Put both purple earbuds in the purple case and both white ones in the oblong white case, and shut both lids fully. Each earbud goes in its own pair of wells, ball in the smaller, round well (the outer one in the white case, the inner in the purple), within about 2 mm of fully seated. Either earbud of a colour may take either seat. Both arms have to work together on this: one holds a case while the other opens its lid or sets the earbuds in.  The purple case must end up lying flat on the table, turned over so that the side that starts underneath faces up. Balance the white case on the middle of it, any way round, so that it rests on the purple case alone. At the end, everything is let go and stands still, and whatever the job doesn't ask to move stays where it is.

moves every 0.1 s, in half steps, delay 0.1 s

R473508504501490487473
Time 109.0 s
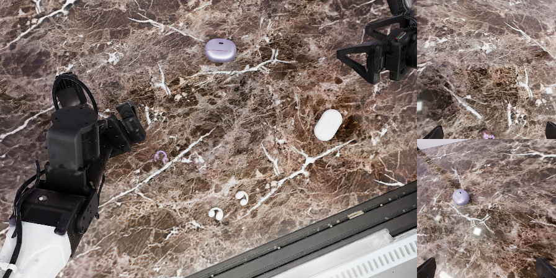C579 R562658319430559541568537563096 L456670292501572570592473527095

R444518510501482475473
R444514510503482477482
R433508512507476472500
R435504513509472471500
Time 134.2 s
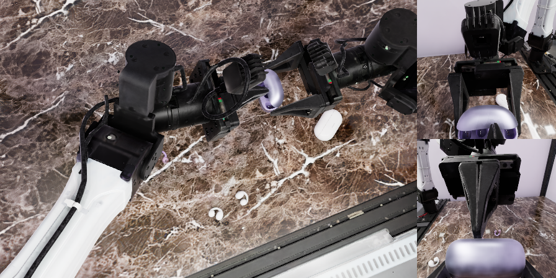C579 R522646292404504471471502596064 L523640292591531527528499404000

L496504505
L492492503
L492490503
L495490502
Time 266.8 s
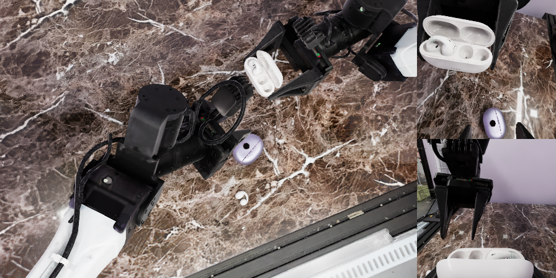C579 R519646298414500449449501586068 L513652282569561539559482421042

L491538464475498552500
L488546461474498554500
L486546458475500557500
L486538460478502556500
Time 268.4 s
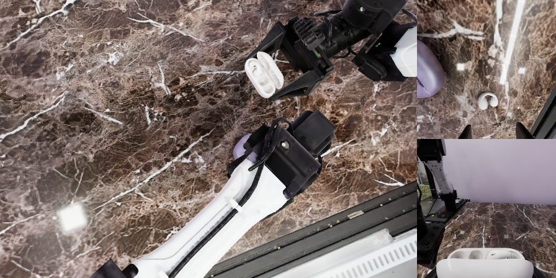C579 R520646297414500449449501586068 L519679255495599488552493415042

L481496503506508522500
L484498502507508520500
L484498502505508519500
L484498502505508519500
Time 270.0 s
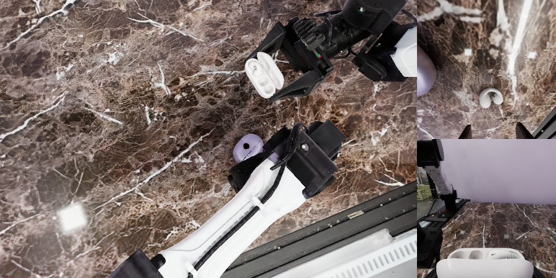C579 R520647297414500449449502586068 L516682254479597488548500412042

L504492501
L504492501
L504492501
L503494499
L503494499
L502496501
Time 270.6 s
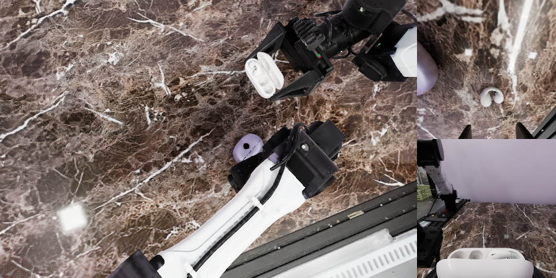C579 R520647297414500449449502586068 L516681254479597489548500412042

hold
L500506500
L500506500
L500506500
L500506500
L500506500
L500506500
L500506500
L502520501
L502534501
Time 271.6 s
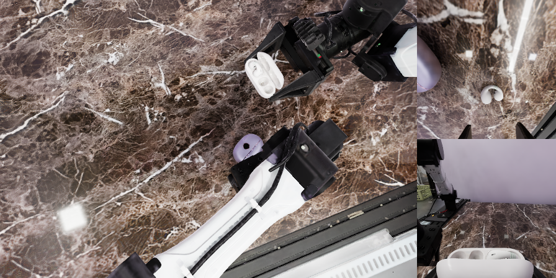C579 R520647297414500449449502586068 L517680255480598490548501412042

L503542499
L501546498
L501538498
L501538498
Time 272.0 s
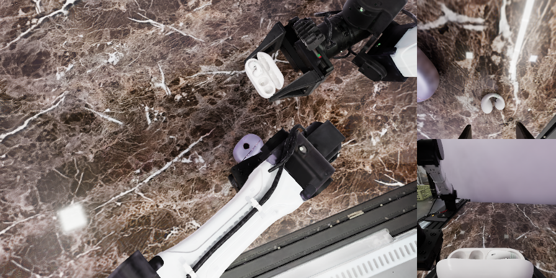C579 R520647297414500449449502586068 L517683255481598491548501412042

L500540496
L498542495496500505500
L496546494496500505500
L494542493495500507500
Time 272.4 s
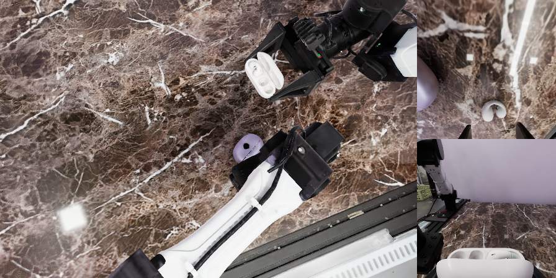C579 R520647297414500449449502586068 L518685256483598492548501412042

L494538493493500506495
L496534494495500507495
L494534493495500507494
L494536493493500506495
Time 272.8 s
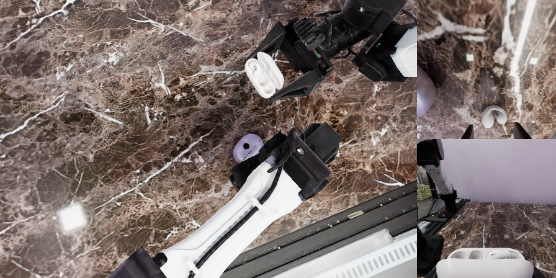C579 R520647297414500449449502586068 L518686256483598492548501412037

L493534491493500506495
L493534491493500506500
L493532491493500508500
L493530491493500506500
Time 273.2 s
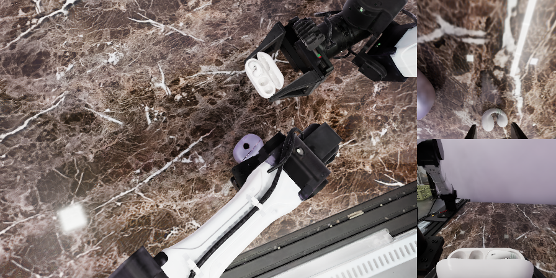C579 R520647297414500449449502586068 L518687256483598492548501412033

L493528491493500506500
L494524493495500507495
L496516494496500505495
L497508497497500501494
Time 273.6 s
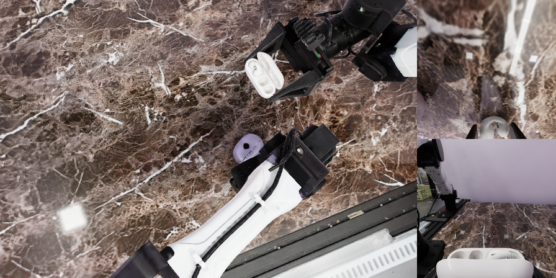C579 R520647297414500449449502586068 L517690255480598490548501412030

L499500497500500500494
L501496498500500500494
L501496498500500500494
L501496498500500500495
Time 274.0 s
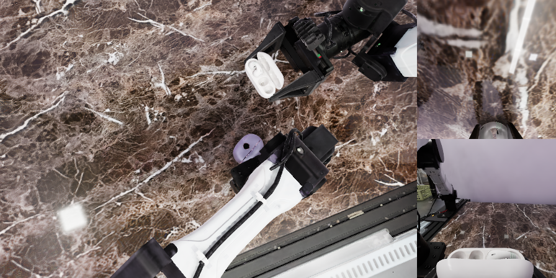C579 R520647297414500449449502586068 L517691255480597489548500412026

L501496498500500500495
L501496498500500500507
L501496498
L500496500
hold
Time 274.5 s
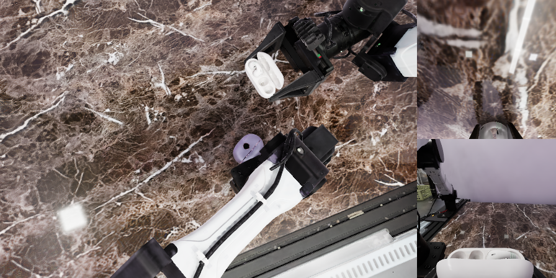C579 R520647297414500449449502586068 L517691255480597489548500412026

hold
L499496502
L499496502
L499496502
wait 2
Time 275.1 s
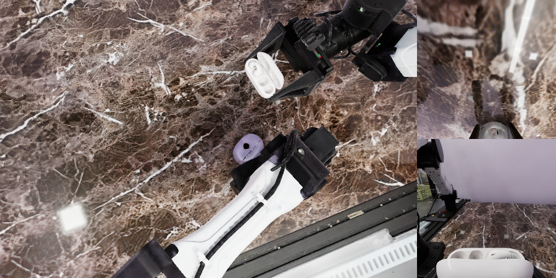C579 R520647297414500449449502586068 L517691254479597489547500412026

L501498503
L501498503
L501498503
L502464505501498496500
L502432505502498494500
L503420510505492481500
L500420511509486467500
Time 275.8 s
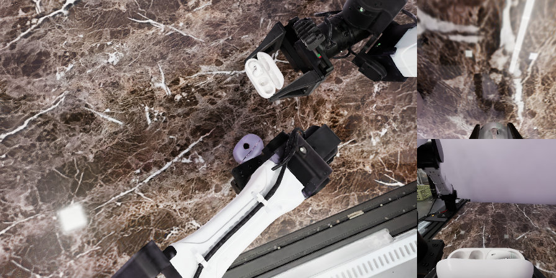C579 R520647297414500449449502586068 L518688255480597489547500412026

L494426515513482456500
L494434526516478448500
L504446538520478443500
L513454544519480441500
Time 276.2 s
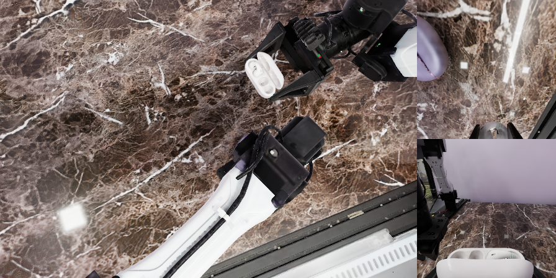C579 R520647297414500449449502586068 L515677255497600493553495415026

L518460546522482440500
L520456549522482438500
L519450550527484438500
L522444554528486436500
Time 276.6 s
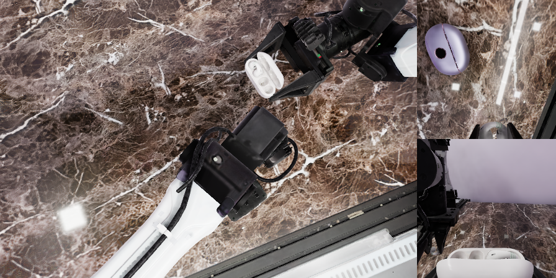C579 R520647297414500449449502586068 L513672259520598500559488420026

L523440556530490435500
L522438558532492435500
L520438557534494436500
L520434557537496435500
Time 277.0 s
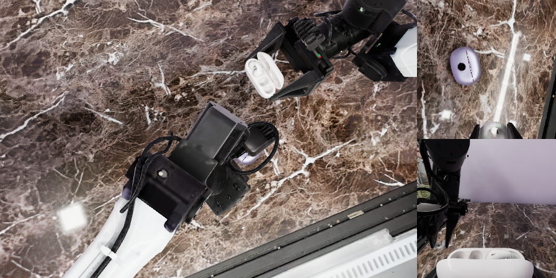C579 R520647297414500449449502586068 L512666264543590512561481423026

L520428557540498436500
L520422559543498435500
L519416561547502437500
L517412560548504437500
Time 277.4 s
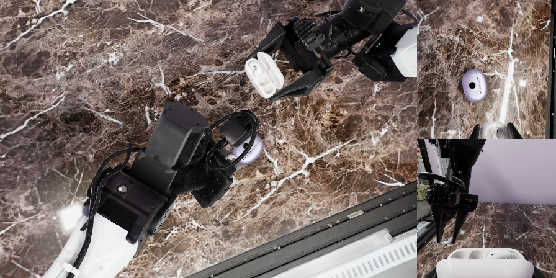C579 R520647297414500449449502586068 L511661270562575524558477422026

L515410560551506441500
L512406556553508441500
L509402553556510445500
L505398552560512446500
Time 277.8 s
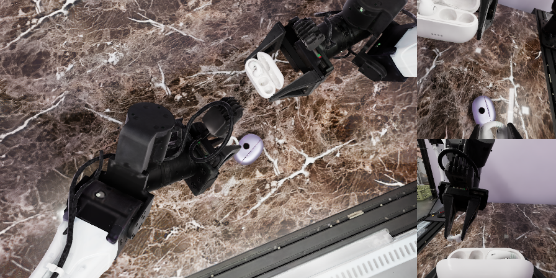C579 R520647297414500449449502586068 L511656277576554535553477419026

L504396549563512450500
L503400546563514454500
L510422540553514463500
L513444531541512473500
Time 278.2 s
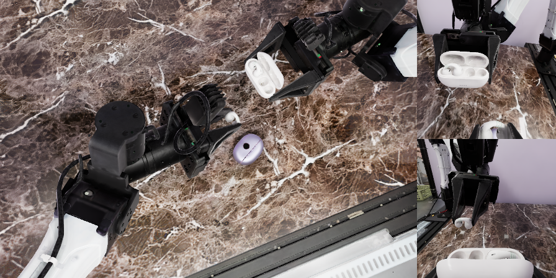C579 R520647297414500449449502586068 L511644284586529542547487413026

L515458521531508482500
L514460519526506484500
L512460518525506486500
L514462519522506487500
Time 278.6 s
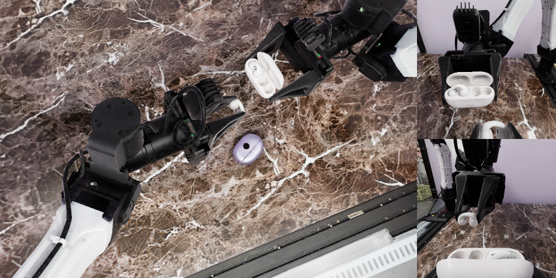C579 R520647297414500449449502586068 L513642287589519542544493410026

L515462521522504487500
L512460518520504488500
L510464513519504490500
L507468509516504491500
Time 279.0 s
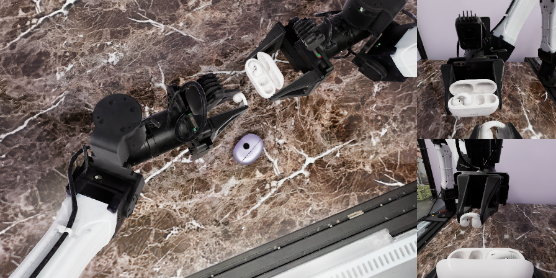C579 R520647297414500449449502586068 L514640289590515542543495410026

L507470505514504493500
L507472505514502493500
L506474507514502493500
L504476506511502494500
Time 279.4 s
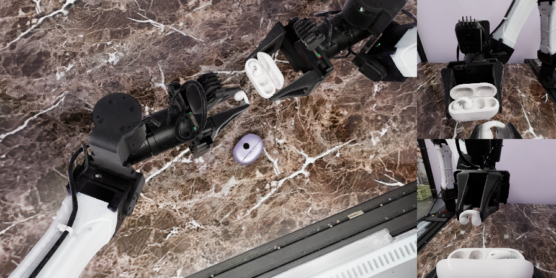C579 R520647297414500449449502586068 L514639290590514541542496409026

L502482505510502496500
L502486501506500496500
L502490501
hold
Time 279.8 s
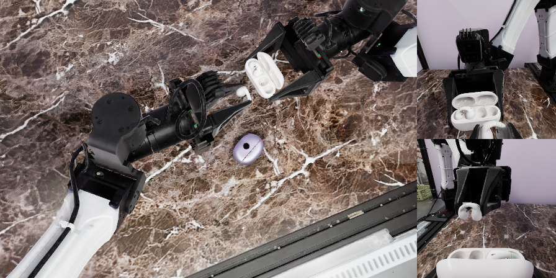C579 R520647297414500449449502586068 L515637290591509541541499409026

hold
L498506499
L500506500
L500506500
L498506499
L497506501
L497506501
L498506499
L498506499
L513506510500500500500
L529506520
L529506520
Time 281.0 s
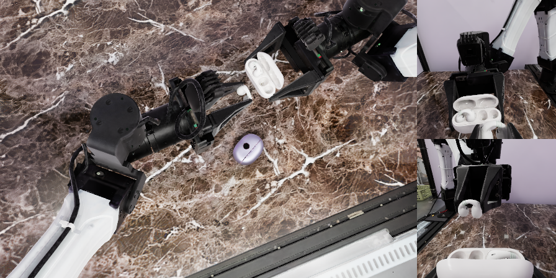C579 R520647297414500449449502586068 L515637291591509541541499409026

L534496522505500498500
L531488521508498497500
L532484523509498495500
L524484520508498497500
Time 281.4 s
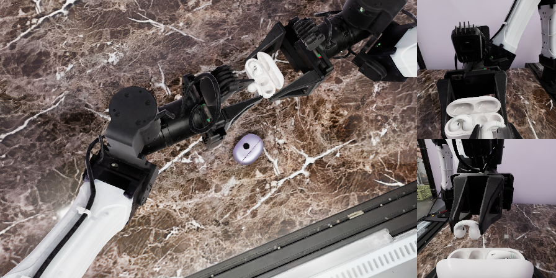C579 R520647297414500449449502586068 L520640293591510540541498409026

L519488516508498497500
L514488514508498497500
L514494514508498497500
L515494512508500497500
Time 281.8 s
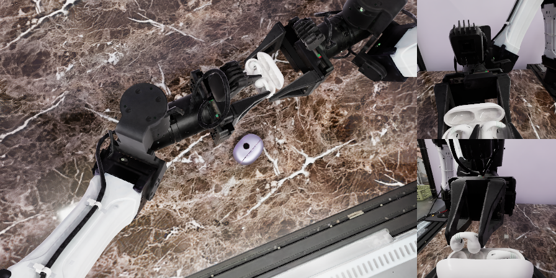C579 R520647297414500449449502586068 L522640295591509541541499409026

L513500510505500498500
L510504508
L509502506
L507502505
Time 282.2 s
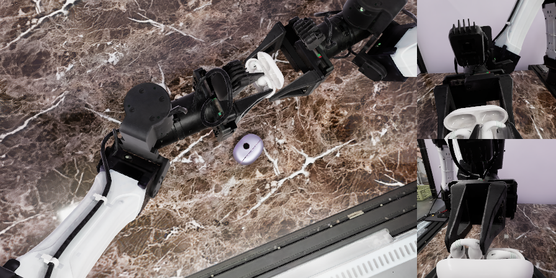C579 R520647298414500449449502586068 L523641296591507541541501409026

L507502503
L506502502
L506502502
L506502502
L506502502
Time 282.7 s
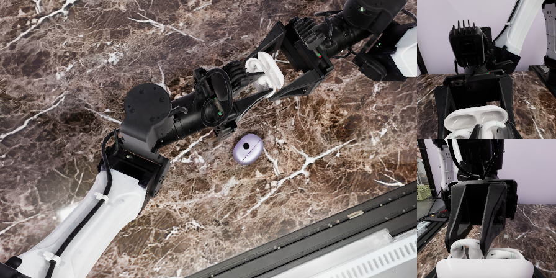C579 R520647298414500449449502586068 L523641296591506541541501409026

L506502502
L504502501
hold
hold
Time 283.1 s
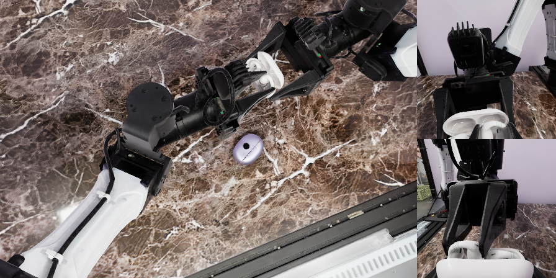C579 R520647298414500449449502586068 L524641296591506541541502409026

hold
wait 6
L500504500500500500514
L500502500500500500505
hold
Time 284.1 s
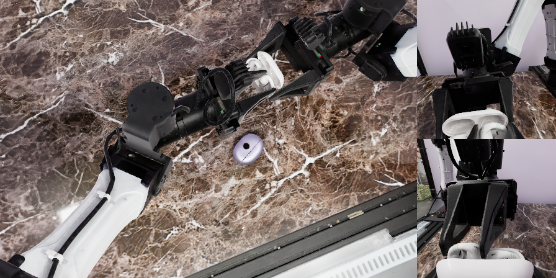C579 R520647298414500449449502586068 L524641296591506541541502409032

L495504502500498500495
L496504500
L497504501
hold
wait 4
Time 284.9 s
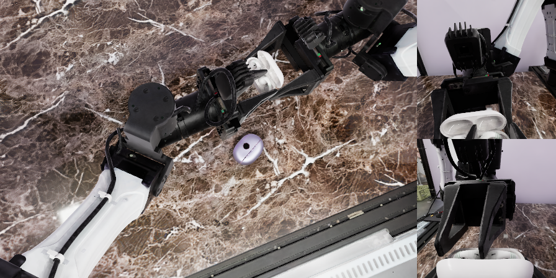C579 R520647298414500449449502586068 L524641296591506541541502409031

hold
L497496497
L497488497
L490480494494498509500
L482472491490496515500
L477470489483494526500
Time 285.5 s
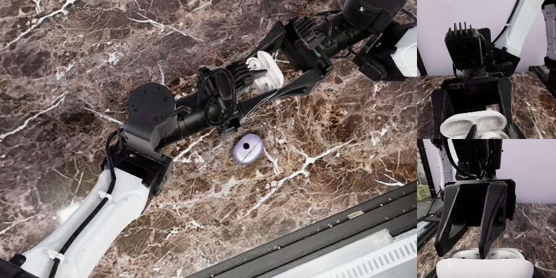C579 R520647298414500449449502586068 L524641296591507541541501409031

R501496503 L471468491480492533500
R500496506 L469468496483490538500
R500498506 L466466499485490539500
R500498506 L470468499493492529500
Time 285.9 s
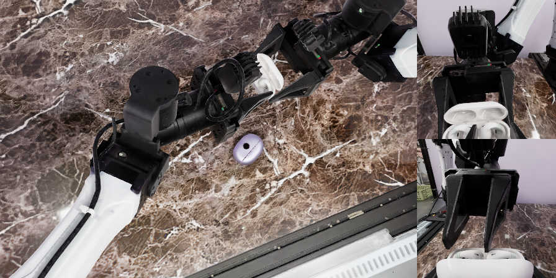C579 R520647297415500448448502585068 L522641295587526542544495411031

R500498506 L470470495493494529495
R500498506 L468468494493494529495
R500498506 L472458495496496526494
R500498506 L470458495495494528494
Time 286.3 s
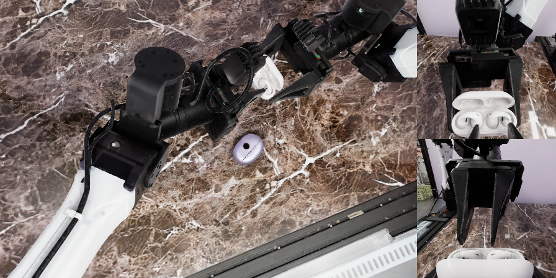C579 R520647297415500448448502585068 L519642296581543541548493413027

R500498504 L470460495494494532494
R499498504 L476460495497496525494
L484464496502500516494
L490482492503502510494
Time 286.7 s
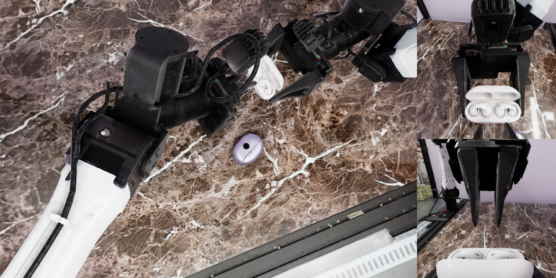C579 R520647297415500448448502585068 L516639296573554542552495415019

L494486493504504506494
L499476497508504501495
L500470500509504499495
L504468501510504497495
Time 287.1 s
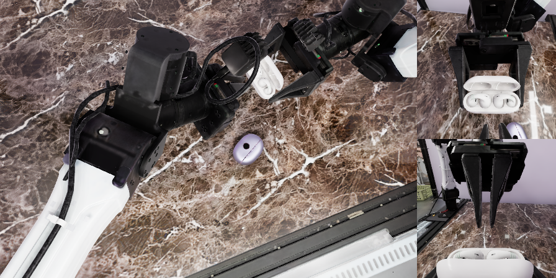C579 R519647297415500448448502585068 L515641295570559540553495415010

L504470501510502497495
L502476501508502497495
L501484498
L500484500
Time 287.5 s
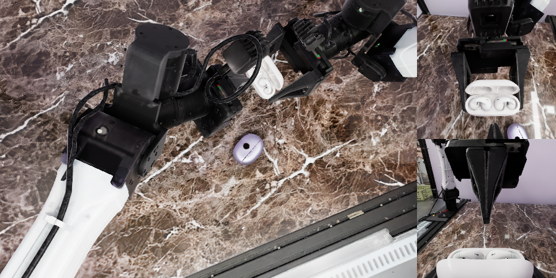C579 R519647297415500448448502585068 L515639296571558541552497415000

L503484499
L501484498503500497507
L501486498
L501488498
L503494499
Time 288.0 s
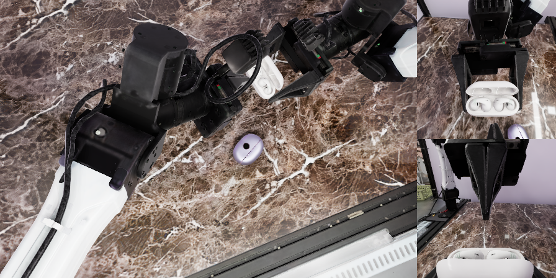C579 R519647297415500448448502585068 L515637295571557542552498414000

L502502501
L500506500
L500508500
L501508498
L501506498
L500508500
L500506500
L501506498
L501506498
L501506498466478482500
L500506500435454463500
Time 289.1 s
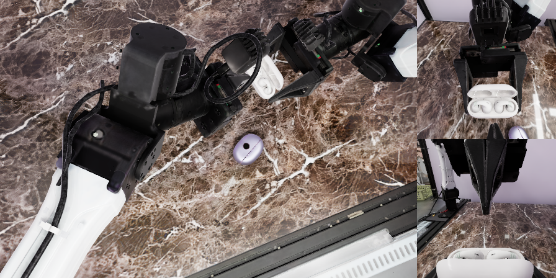C579 R519647297415500448448502585068 L515636296571556542553497415000

L501506498409434447500
L501506498393424438500
L501506498386418434500
L500506500383416432500
